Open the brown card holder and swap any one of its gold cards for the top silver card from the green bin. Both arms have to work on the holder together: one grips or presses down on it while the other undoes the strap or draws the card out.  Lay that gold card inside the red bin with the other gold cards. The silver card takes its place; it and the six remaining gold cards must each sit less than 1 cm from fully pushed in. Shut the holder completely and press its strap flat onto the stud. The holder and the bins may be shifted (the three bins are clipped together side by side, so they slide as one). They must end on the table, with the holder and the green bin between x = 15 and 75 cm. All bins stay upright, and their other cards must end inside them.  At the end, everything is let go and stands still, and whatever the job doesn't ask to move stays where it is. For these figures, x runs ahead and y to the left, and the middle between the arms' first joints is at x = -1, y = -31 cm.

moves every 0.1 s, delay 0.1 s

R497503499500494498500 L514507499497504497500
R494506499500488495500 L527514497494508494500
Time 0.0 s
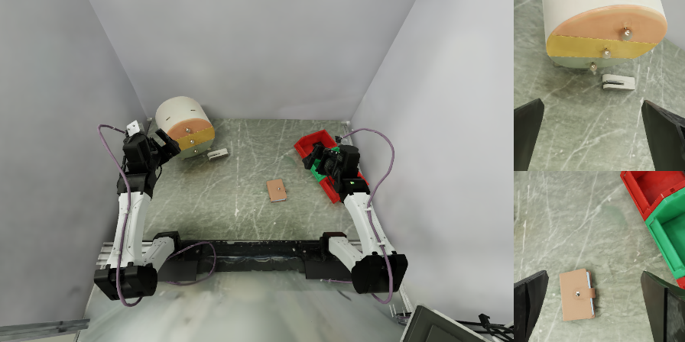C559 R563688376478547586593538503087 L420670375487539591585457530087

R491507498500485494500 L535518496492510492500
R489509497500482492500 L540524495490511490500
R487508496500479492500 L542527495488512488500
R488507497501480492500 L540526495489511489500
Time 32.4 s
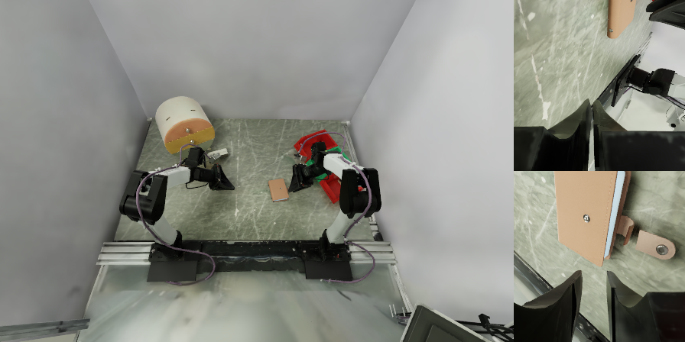C559 R545728362438578503577560521023 L480720361585550512550414510000

R495510496494508504500 L499501502
R496511495495507504500 L499501502
R496510495496506504500 L500501502
R496508495496504503500
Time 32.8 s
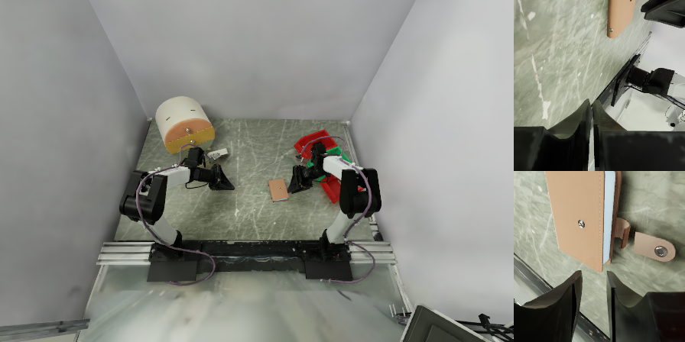C559 R544730362438578505578561514023 L480720361585550513549414510000

R497505496497502503500
R497503496498501503500
R498503495498500503500
R498504495498500503500
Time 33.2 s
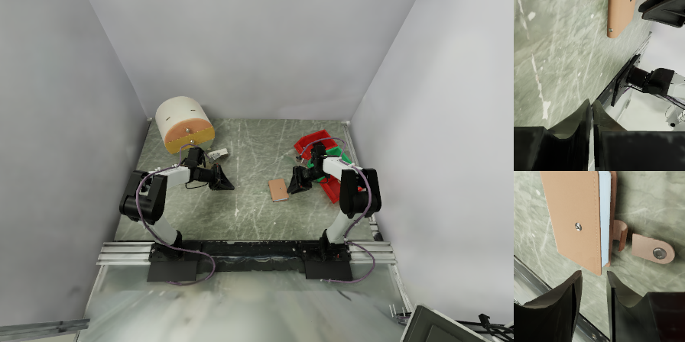C559 R544731362437578506578562512023 L480720361585550513549414510000

R498503495498500502500
R499503496
R500502498
R500502499
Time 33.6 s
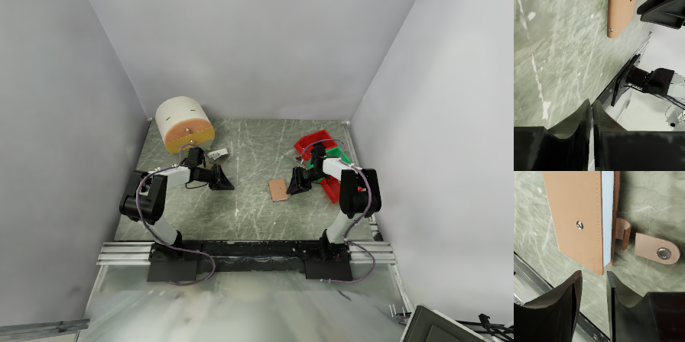C559 R543731361436577505577563512023 L480720361585550513549414510000

R500502499
R501502499
hold
hold
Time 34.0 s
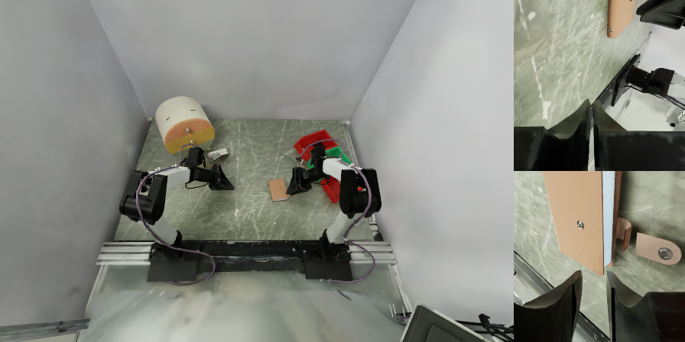C559 R543731361436576505576563512023 L480720361585550513549414510000

hold
R497504498499499500500
R495507497
R493508497499498500500
R492508497
R490507498
R490506498
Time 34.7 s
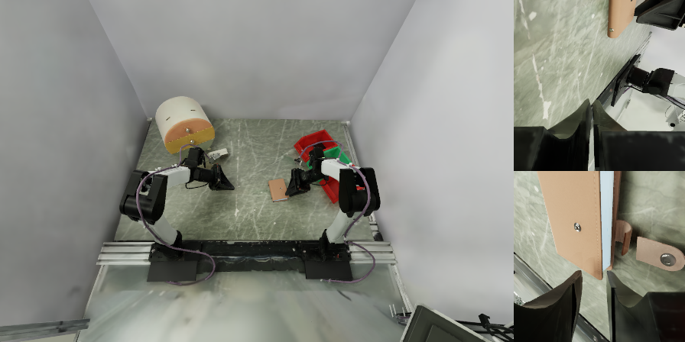C559 R542733360436576504576564512023 L480720361585550513550414510000

R490506498
R492505499
R494504501
R496503501
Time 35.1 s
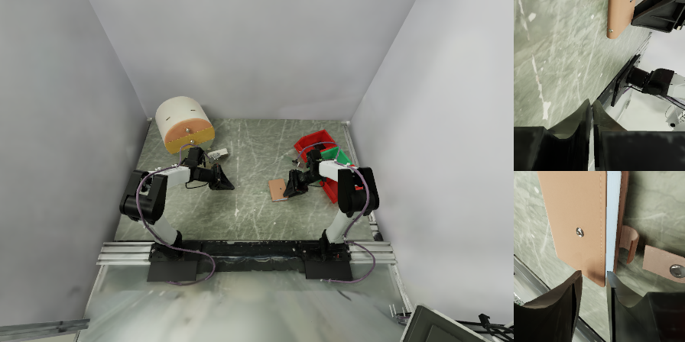C559 R540735359435576503576564512023 L480720361585550513550414510000

R497502501
R497502500
R498502500
R498502499
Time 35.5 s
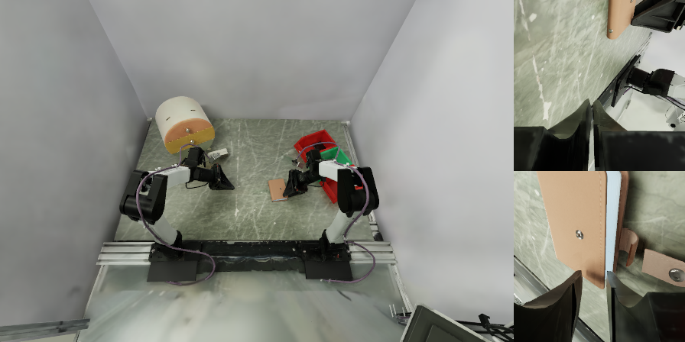C559 R539735360435576504576564512023 L480720361585551513550414510000

hold
hold
hold
hold
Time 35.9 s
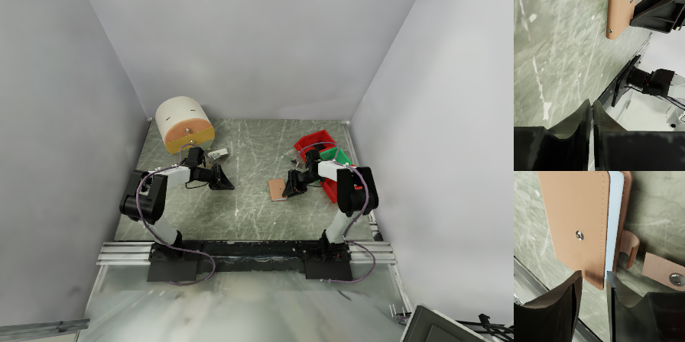C559 R539735360435576503576564513023 L480720361585551513550414510000

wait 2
R500492500
R498483500
R491473503501499493500
R484463508503499487500
R478458514507500480500
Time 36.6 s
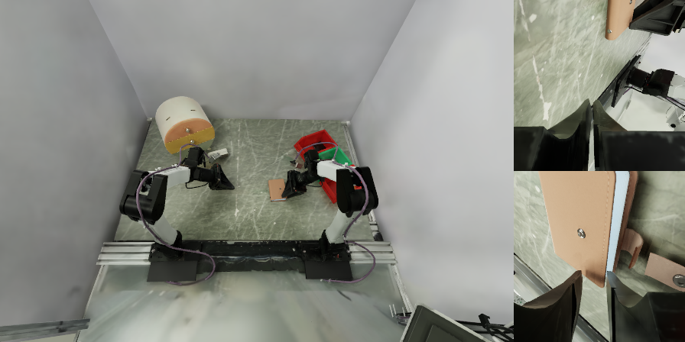C559 R536733358439579500578561513023 L480720361585551513550414510000

R477458518509502476500
R479467515508504473500
R482475512507505471500
R481485508507506470500
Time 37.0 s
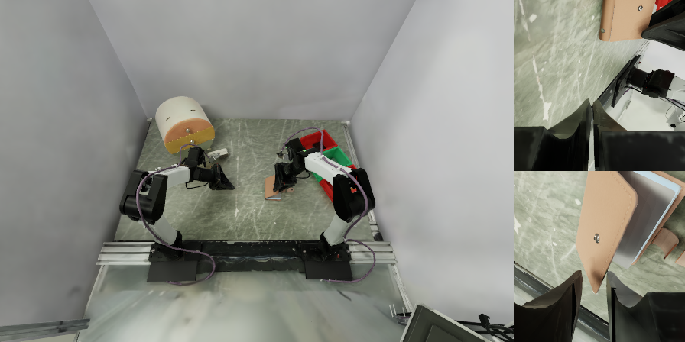C559 R526724362454589504587544521023 L480720361585551513550414510000

R480494505506507469500
R478502501505507471500
R476504500506507473500
R475506501506508478516
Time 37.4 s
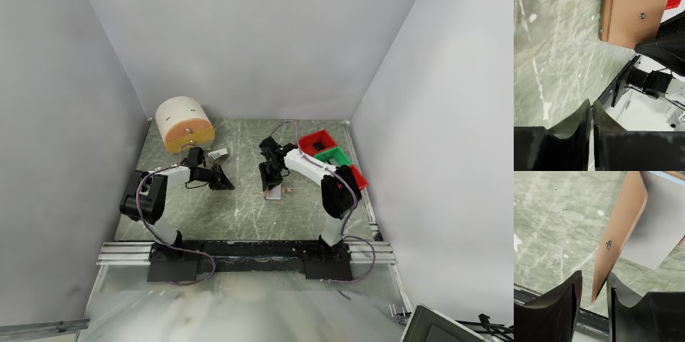C559 R515723360477597508595521525023 L480720361585551513550414510000

R474508502507507481516
R486504505506507487511
R487508505506507490500
R486512505505506493500
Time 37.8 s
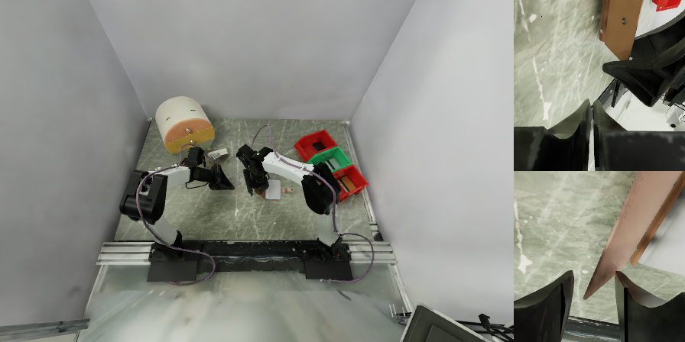C559 R505729358492599510597505524038 L480720361585551513550414510000

R488508509506505495500
R485513507505503497512
R485516508506503498512
R489512511506503499509
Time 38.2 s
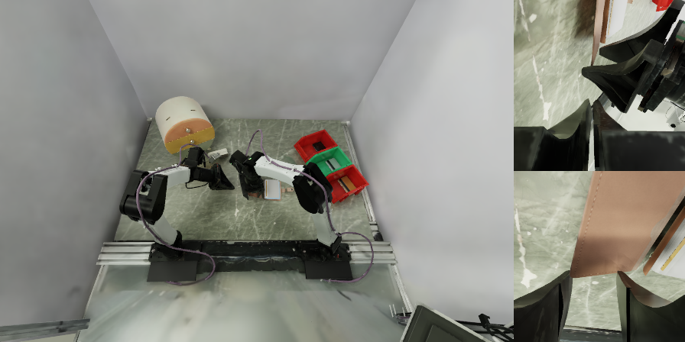C559 R501734356498599510598500522045 L480720361585551513550414510000

R492505512506503499500
R496496513506502500500
R498492514506502500500
R511479516505502502500
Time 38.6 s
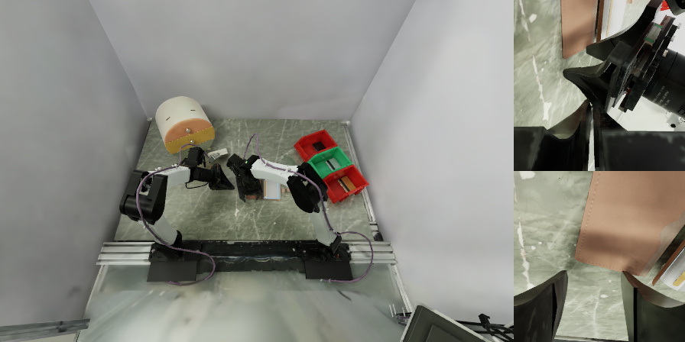C559 R499739356498599510598500521050 L480720361585551513550414510000

R522465518504502504500
R535464519502502507500
R547465518499501510500
R546474513497499510500
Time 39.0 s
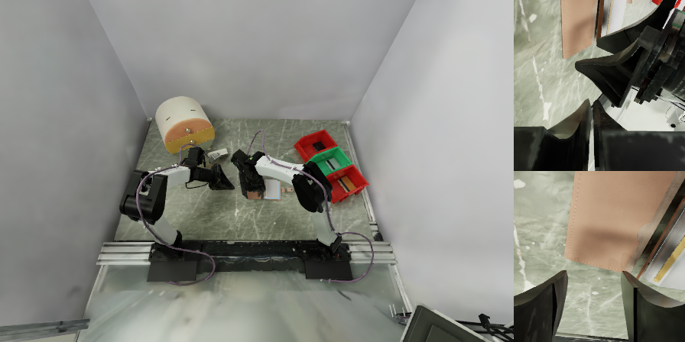C559 R504734359495599511598503518050 L480720361585551513550414510000

R541484510496496510460
R534490508497494510460
R529491505497493510462
R524488506499494510489
